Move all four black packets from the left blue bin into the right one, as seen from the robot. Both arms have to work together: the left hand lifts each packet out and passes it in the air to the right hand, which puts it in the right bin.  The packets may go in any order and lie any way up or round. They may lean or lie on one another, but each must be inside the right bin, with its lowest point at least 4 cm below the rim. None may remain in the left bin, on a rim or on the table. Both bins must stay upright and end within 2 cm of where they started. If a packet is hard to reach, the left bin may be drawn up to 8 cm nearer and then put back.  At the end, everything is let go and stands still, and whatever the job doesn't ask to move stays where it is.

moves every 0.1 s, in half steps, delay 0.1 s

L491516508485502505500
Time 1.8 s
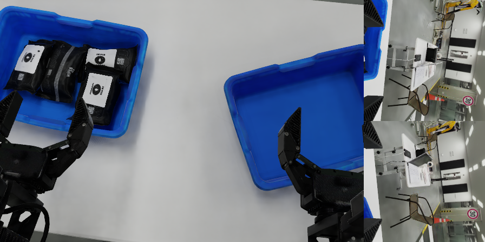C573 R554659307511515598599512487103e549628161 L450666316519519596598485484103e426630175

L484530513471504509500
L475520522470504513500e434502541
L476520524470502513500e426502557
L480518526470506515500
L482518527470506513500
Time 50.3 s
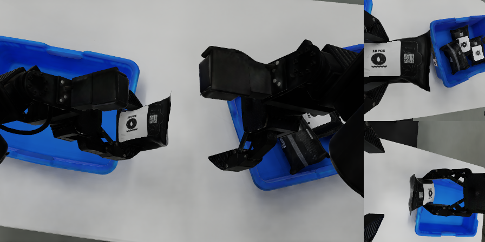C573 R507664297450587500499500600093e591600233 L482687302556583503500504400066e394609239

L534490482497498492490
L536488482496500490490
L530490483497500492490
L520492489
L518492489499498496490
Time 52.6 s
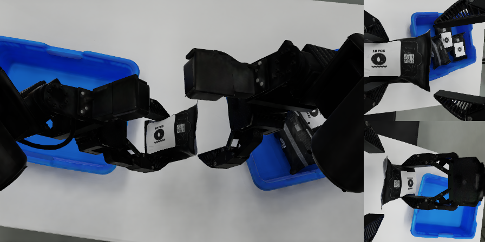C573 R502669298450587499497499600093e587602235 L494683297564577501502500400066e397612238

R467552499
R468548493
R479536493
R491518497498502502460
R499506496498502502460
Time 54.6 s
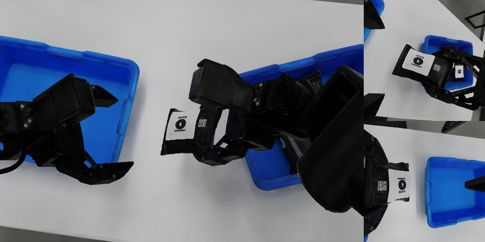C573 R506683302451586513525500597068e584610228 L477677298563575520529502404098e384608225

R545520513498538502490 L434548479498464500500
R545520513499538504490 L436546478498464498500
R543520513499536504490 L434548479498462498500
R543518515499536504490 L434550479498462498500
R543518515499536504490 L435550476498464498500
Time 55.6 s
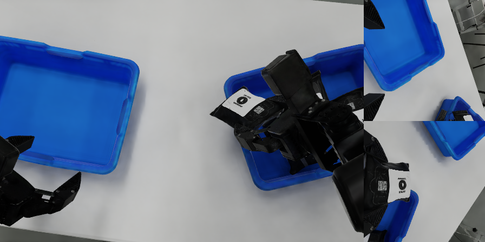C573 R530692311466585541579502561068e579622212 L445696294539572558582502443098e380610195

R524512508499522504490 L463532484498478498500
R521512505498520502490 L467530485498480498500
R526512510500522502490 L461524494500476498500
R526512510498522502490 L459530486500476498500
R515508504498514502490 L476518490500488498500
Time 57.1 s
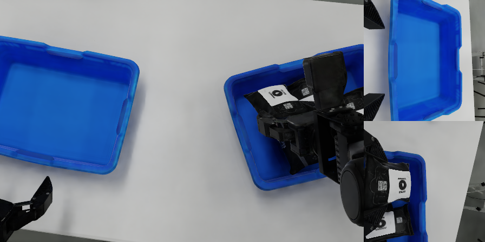C573 R544699315482585550597506525068e568628208 L427708290515571569598500479098e388615182

R499496506 L498502498
R499496504
R499496504
R499496504
R501496504
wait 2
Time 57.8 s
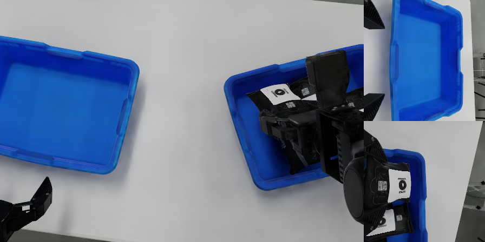C573 R544699316482585550597506525068e568628208 L426709290515571569598500479098e389616182

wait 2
R498526500 L503530504
R494550501 L506560509
R491564495 L510570513500498498500
R491562497 L512564526
R494562499500498500490 L514564534
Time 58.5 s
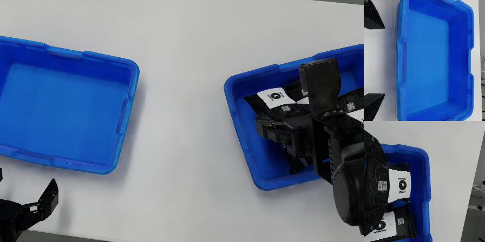C573 R544707316482584551597505525068e567628209 L427720291514571569598499480098e394621185

R493550497e502496512 L513546530
R495542495e504494513 L515518544
R504538499 L516504558
R502528498498500498514 L518496570
R499518494498500498513 L517494568
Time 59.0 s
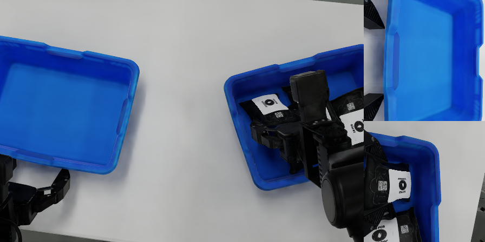C573 R543718317482584551597505526068e567627211 L429728300514571569598499481098e402627194

R499510494498500500511 L517494566
R501506496 L519492566
R504480487 L519494566
R507452481e535496476 L519492568
R509438480e538496471 L514492546
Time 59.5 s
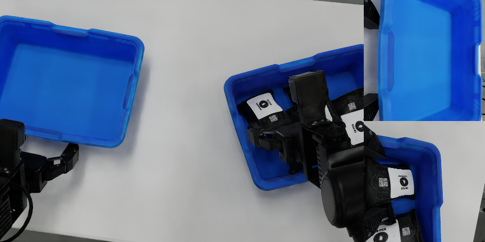C573 R543716316482585550597506525079e567627210 L433728314514571569598499481098e407629205

R511440480 L509492527
R507440479 L498478476
R509440480 L490458437
R509440480 L485434434
R507440481 L485420448
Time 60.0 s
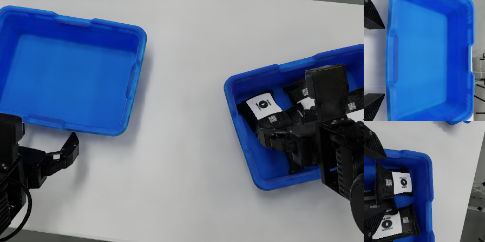C573 R544700311482585550596506526079e574626205 L433721312514571569598499481098e404628202

R507438481 L491402471e454472445
R509438480 L491404471e461472450
R508464488 L497442480
R505490495 L497482492
R501504494 L499502496
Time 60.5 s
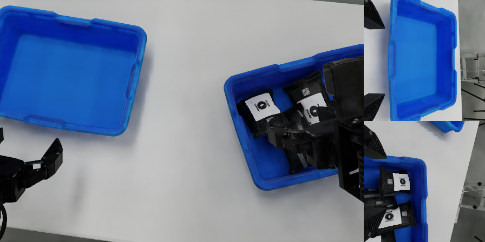C573 R546687308482584551596505526079e576626202 L431702306514571569598499481098e394622191

R501504494
R499504496
R499504496
R500502498
R500502498
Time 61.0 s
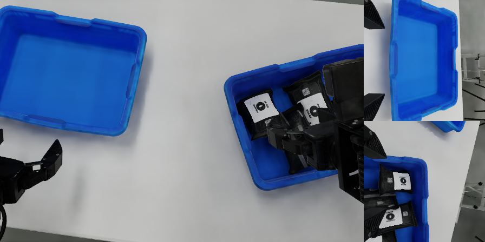C573 R546687308482584550596505526079e576626202 L431702306514571569598499480098e394622191

hold
hold
hold
hold
hold
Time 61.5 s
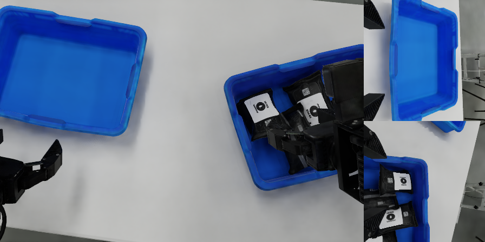C573 R546687308482585550596506526079e576626202 L431702306514571569598499480098e394622191

hold
hold
hold
hold
hold
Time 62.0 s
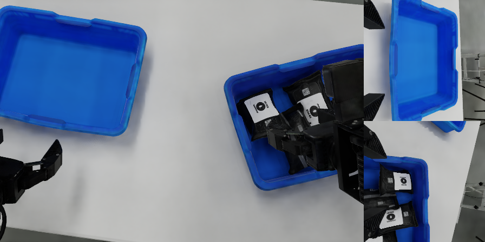C573 R546687308482585550596506526079e576626202 L431702306514571569598499480098e394622191

done
